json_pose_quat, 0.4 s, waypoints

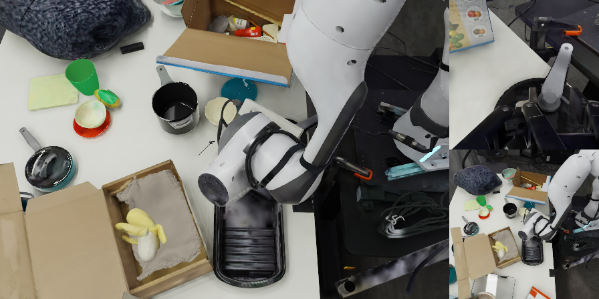R 331 24 40, -47 -69 -55, -83 55 2, 40. Camera 438 498 854, 6 -46 -89, -100 -7 -3
{"arm": {"position": [0.331, 0.024, 0.040], "rotation": [0.422, 0.420, -0.773, 0.216], "gripper": 0.040}}

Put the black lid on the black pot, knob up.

{"arm": {"position": [0.330, 0.017, 0.030], "rotation": [0.408, 0.426, -0.776, 0.224], "gripper": 0.039}}
